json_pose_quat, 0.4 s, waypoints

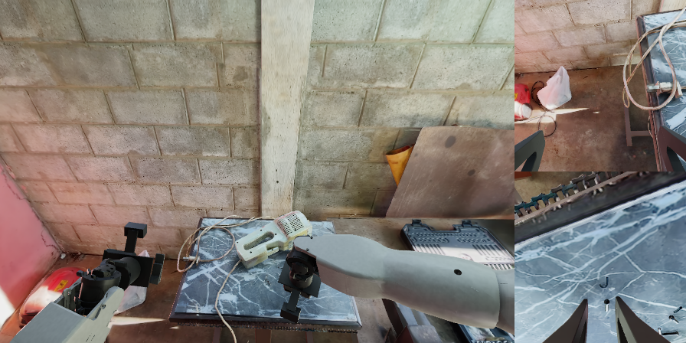R 543 -51 21, 14 -6 -99, 39 92 0, 22. L 560 366 139, 76 8 -64, -3 -99 -17, 89. Base. Camera 154 60 708, 82 1 -58, 1 -100 -1
{"right": {"position": [0.543, -0.051, 0.021], "rotation": [0.075, 0.199, 0.977, -0.014], "gripper": 0.022}, "left": {"position": [0.560, 0.366, 0.139], "rotation": [0.070, -0.904, 0.050, -0.418], "gripper": 0.089}, "base": [0.000, 0.000, 0.000]}

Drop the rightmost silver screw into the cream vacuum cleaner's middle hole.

{"right": {"position": [0.549, -0.054, 0.018], "rotation": [0.077, 0.198, 0.977, -0.014]}, "left": {"position": [0.559, 0.366, 0.139], "rotation": [0.070, -0.905, 0.050, -0.417]}}
